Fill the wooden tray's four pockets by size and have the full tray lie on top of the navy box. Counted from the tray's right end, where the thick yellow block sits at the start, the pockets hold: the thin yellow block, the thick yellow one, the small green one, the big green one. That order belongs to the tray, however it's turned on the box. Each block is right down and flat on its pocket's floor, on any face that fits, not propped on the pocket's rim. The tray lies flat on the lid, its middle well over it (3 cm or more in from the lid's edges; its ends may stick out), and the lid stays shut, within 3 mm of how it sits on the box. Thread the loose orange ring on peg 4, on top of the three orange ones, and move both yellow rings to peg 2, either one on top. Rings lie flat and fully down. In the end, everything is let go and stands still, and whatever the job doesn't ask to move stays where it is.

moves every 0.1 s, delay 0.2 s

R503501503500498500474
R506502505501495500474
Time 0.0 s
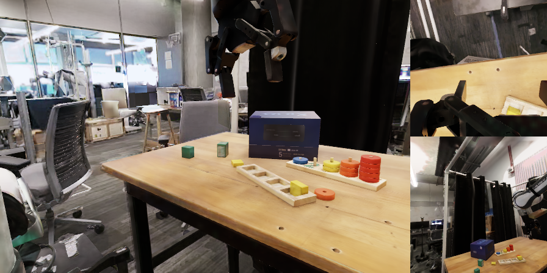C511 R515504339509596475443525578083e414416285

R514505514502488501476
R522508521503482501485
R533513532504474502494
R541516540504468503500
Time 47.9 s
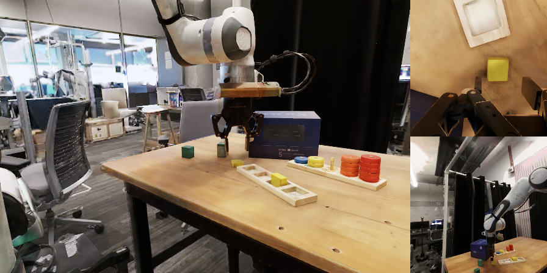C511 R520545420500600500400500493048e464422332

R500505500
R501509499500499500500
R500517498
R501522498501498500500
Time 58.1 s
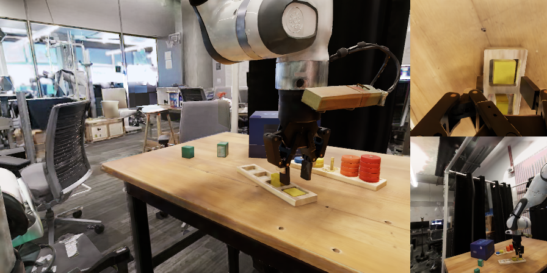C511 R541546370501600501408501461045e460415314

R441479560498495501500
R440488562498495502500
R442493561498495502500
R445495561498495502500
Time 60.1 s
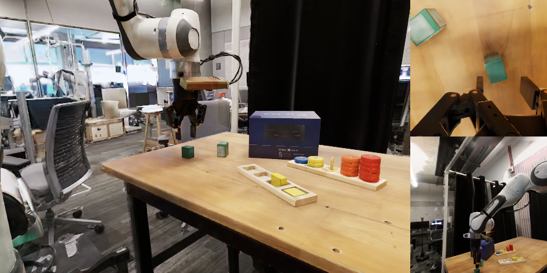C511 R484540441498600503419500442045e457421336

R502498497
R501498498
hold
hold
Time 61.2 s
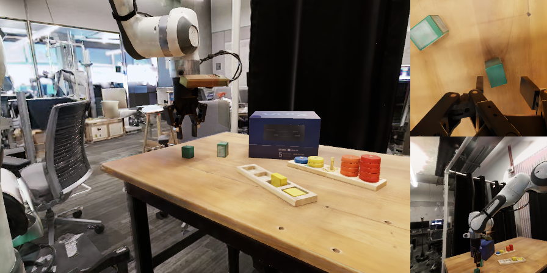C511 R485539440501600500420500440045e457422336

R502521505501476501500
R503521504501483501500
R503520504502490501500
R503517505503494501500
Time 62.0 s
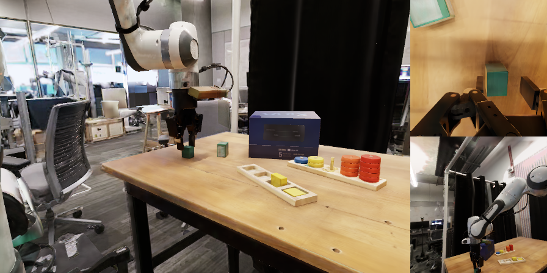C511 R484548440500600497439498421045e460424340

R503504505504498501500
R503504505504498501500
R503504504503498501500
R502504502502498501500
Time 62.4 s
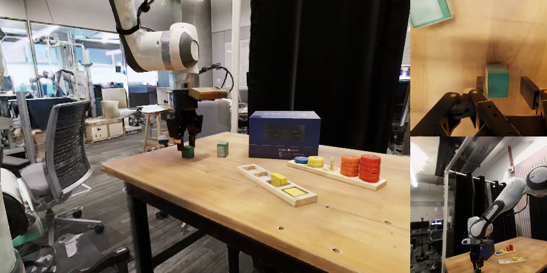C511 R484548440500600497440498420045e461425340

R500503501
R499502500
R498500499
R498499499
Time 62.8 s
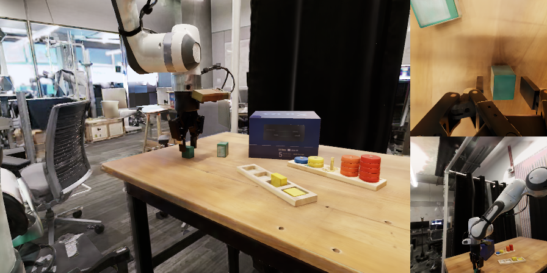C511 R485549441500600499441499419045e461425341

R499499499
hold
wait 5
R500499499500500500460
R500499499500500499460
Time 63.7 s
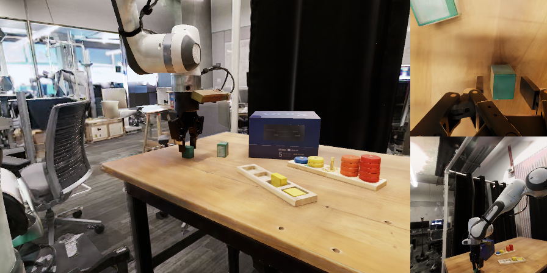C511 R485549441499600500441499419045e462425341

R500499499500500499460
R500499499500500499466
R500499499500500499475
R500499500500500499476
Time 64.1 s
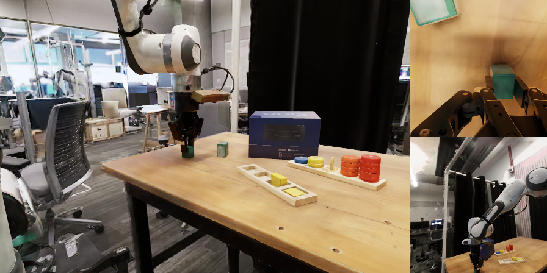C511 R485549441499600500441499419025e462425341

R500499500500500500476
R500500500500500500476
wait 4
R501494500
R501488500
R509478490500501500490
R517470480500502500490
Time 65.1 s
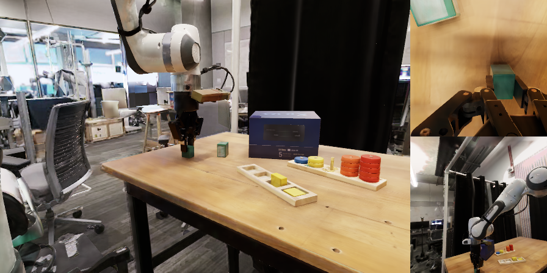C511 R485549441500600500441500419025e461425340

R534472460499509500490
R546476442498515501490
R555485429498520501490
R558491423498523502490
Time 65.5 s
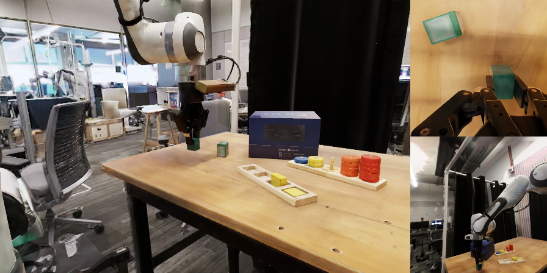C511 R491542437501600502437502422025e459422335

R558496422498524502490
R556498424499524501490
R552500432500523501490
R547501439500522501490
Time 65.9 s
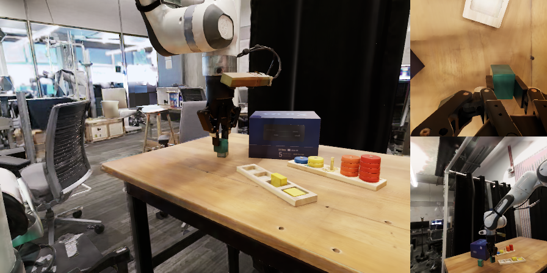C511 R511539415500600500421500439025e458417325

R537504452501517500490
R530506463501513500490
R519508476501508500490
R513510484500504501490
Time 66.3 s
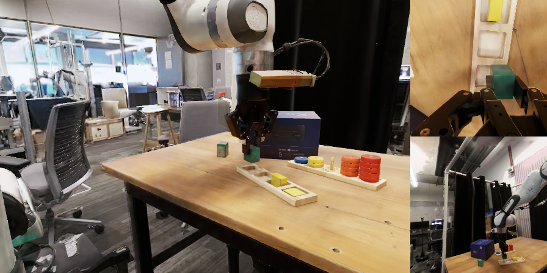C511 R527540396500600500410500456025e458415319

R506511492
R504511498
R502511501
R503511502
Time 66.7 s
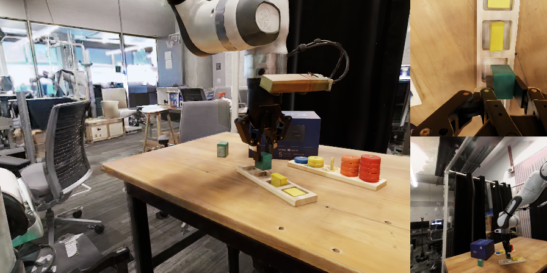C511 R531542390500600500408500461025e459415318

R503510503
R503509503
R503507503
R503506503
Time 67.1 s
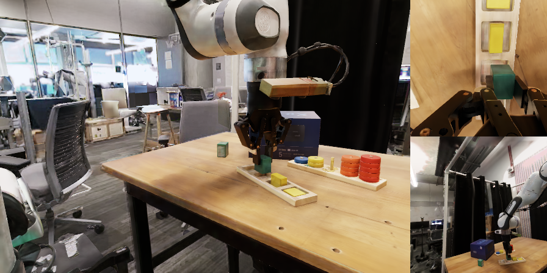C511 R531544390500600500408500461025e459415318

R503505502
R503505502
R503505502
R503503502
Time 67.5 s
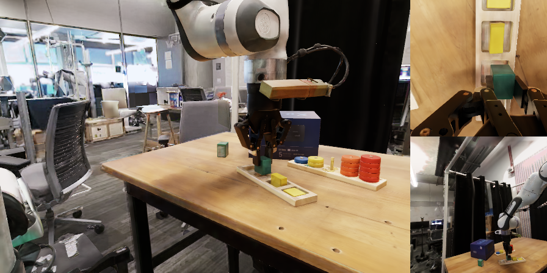C511 R531544390500600500408500461025e460416318

R503501503
R502499503
R502498503
R500499502
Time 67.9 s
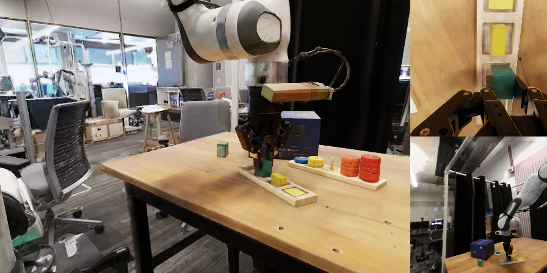C511 R531546389500600500408500461025e461416319

hold
hold
hold
hold
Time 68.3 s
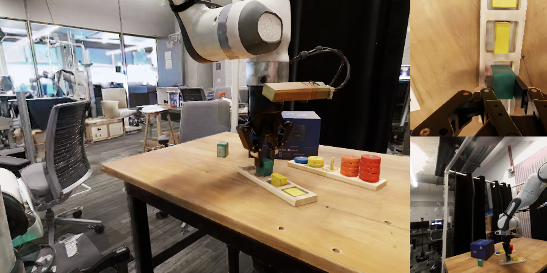C511 R532546390500600500408500461025e461416319

hold
R500501500
R500502500
R500503500
R500504500
R500504500
R501505500
R501506500
R501507501
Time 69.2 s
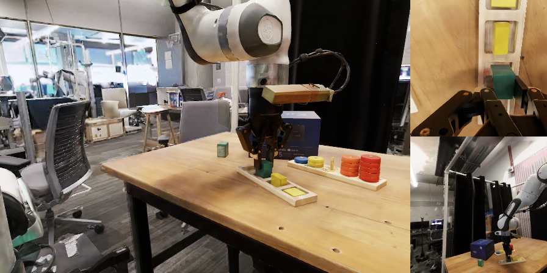C511 R531547390499600500408499461025e462417320

R502506501
R502504502
R503502502
R503501502
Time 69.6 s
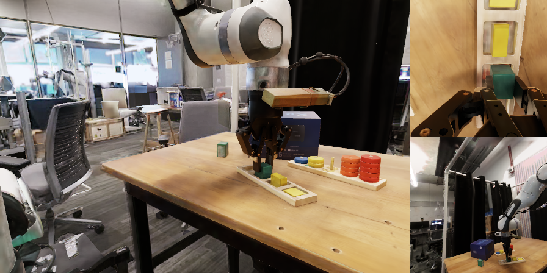C511 R531548390498600499408498461025e463417320

R503500502
R502500501
R502501501
hold
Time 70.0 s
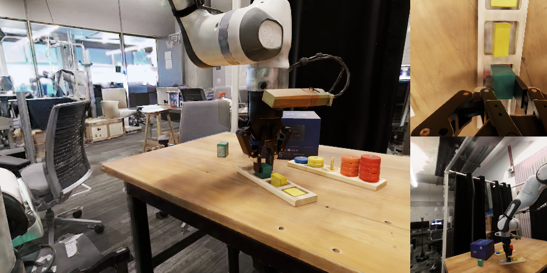C511 R531548390499600499408499461025e463417320

hold
hold
hold
hold
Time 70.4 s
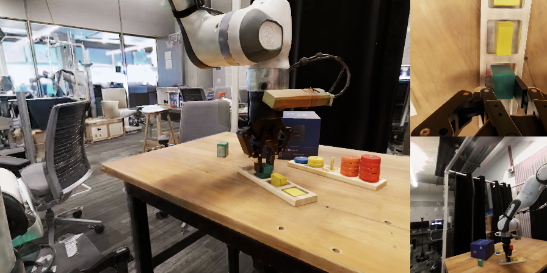C511 R532549391499600500408499461025e463417320

hold
R500500498500501499534
R500500499500501499534
R499500498500501499534
R499500498500501500527
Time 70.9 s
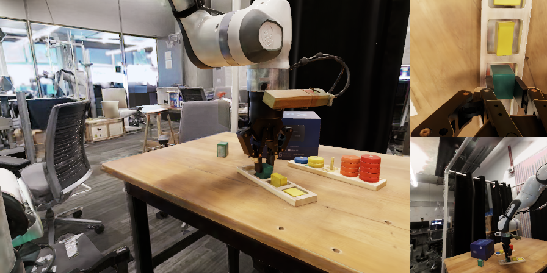C511 R532549391500600500408500461028e463417320

R499500498499501500518
R499499498500501500510
R499499498
R499499498
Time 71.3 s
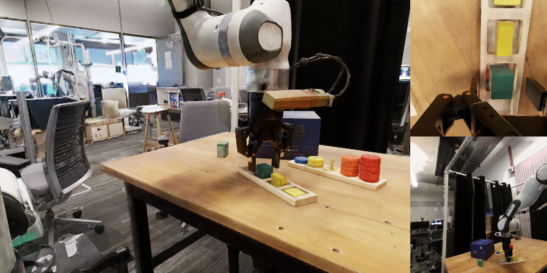C511 R532549391500600500408500461057e463417320

R500498499
R500498499
R500498499
R500498499
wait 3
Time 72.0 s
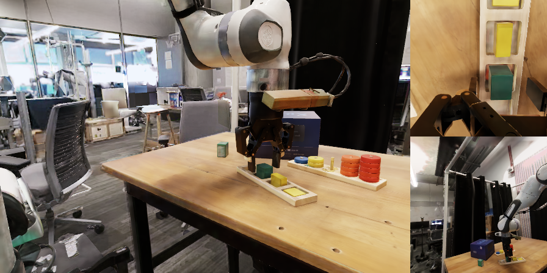C511 R532549390500600500408500462059e463417320

hold
R500494501
R500488501
R499470502500498500500
R498455503499497500500
R493437512499488501500
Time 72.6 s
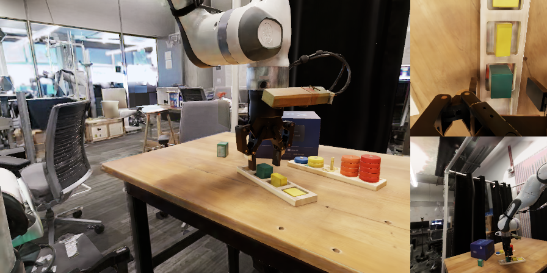C511 R532547390501600501407501462059e461416319

R488424522499478502500
R480430542499471502500
R474442558499468503500
R467467575499465503500
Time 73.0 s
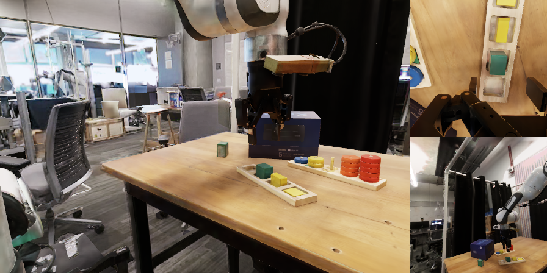C511 R531530393503600501412503452059e455414316

R465486586498464504500
R466503592498463504500
R470512595497462504500
R477529585497467504500
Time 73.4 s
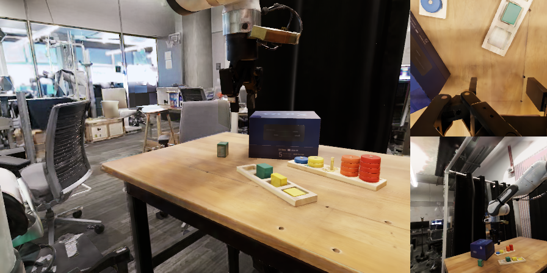C511 R521517413504600502433504426059e453414318

R483542574496472504500
R491554553497482504500
R497561537497489503500
R502551525499494502500
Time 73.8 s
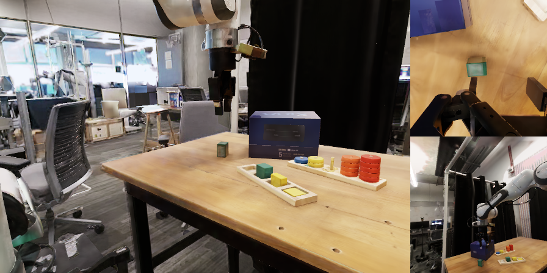C511 R512524435502600502458502409059e461420330

R504539518500496502500
R503521514500497501500
R503509512
R503503510
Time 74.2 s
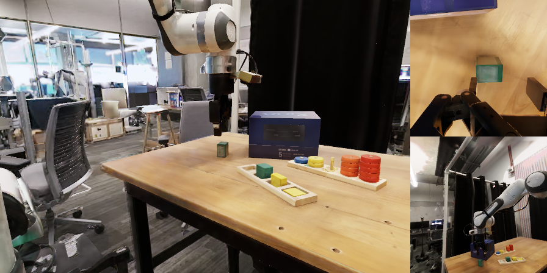C511 R511538440500600500463500407059e467426338

R502502510
R502503509
R501504508
R501504505
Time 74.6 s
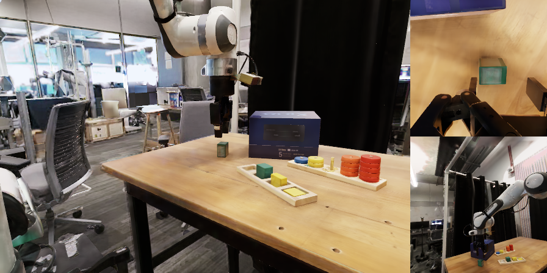C511 R511539441500600500464500407059e468427339

R501503502
hold
hold
R500498498
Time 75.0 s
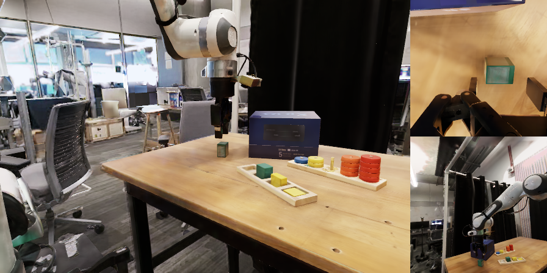C511 R511540443500600501465501406059e469428341

R499498497
R498498497
R498499497
R499499498
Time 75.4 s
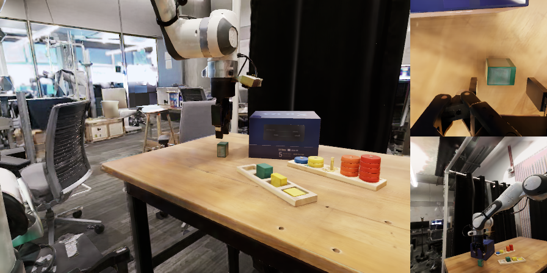C511 R512540443500600500465501406059e469429341

R499498498
R500498498
R500498499
R500504500
R501510501
R501519500
R500528500
R499529501
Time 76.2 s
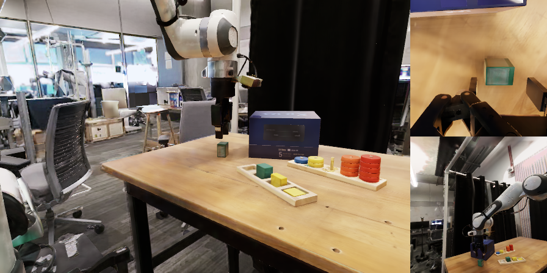C511 R512541443500600500466500406059e469429341

R499526502
R500518503
R500512504
R500507504503501499500
